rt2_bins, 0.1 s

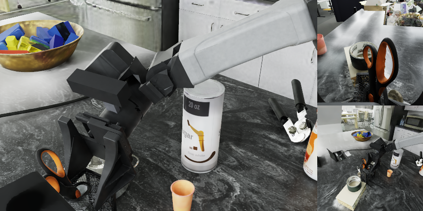R 523 227 99, 20 91 -35, 98 -22 -1, 56. Camera 287 567 488, 28 -82 -50, -94 -33 0

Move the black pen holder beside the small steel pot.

0 128 128 128 128 128 128 106
